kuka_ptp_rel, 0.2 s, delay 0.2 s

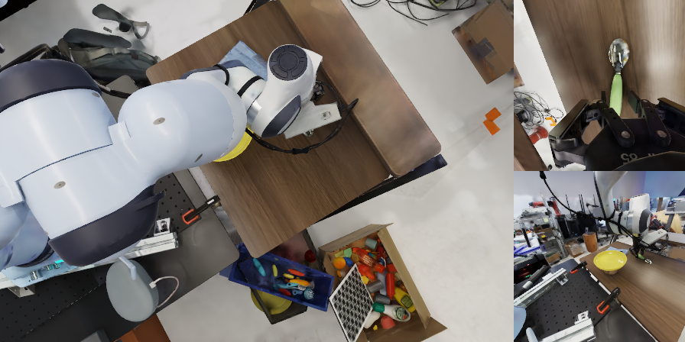R joints -16 50 14 -101 -31 161 -58, 688 -6 22, 21 0 -98, -96 20 -21, 42. Camera 429 -213 906, 7 12 -99, 86 -52 0

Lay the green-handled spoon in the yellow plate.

PTP_REL {A1 0.00, A2 0.02, A3 0.03, A4 0.06, A5 -0.03, A6 -0.06, A7 0.04}
GRIP(37.7)
